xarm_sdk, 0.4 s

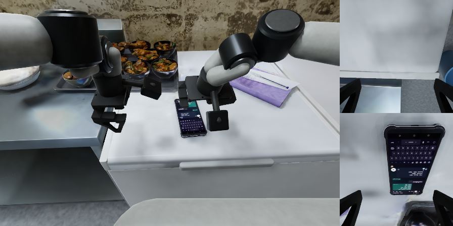R 413 -23 78, 33 5 -94, -12 99 1, 89. L 365 193 85, 5 2 -100, -100 -3 -5, 89. Base. Camera 66 59 401, 70 1 -72, 0 -100 -1
right.set_servo_cartesian([413.1, -22.6, 77.7, 179.1, 19.3, -173.2])
right.set_gripper_position(841)
left.set_servo_cartesian([365.4, 192.8, 85.4, -177.1, 1.3, -88.1])
left.set_gripper_position(840)
base.move(0.0, 0.0, 0.0)

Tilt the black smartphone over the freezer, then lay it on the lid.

right.set_servo_cartesian([411.7, -43.5, 88.6, 179.5, 19.6, -173.7])
right.set_gripper_position(850)
left.set_servo_cartesian([365.7, 192.8, 85.3, -177.1, 1.3, -88.1])
base.move(-0.1, -0.1, 0.0)
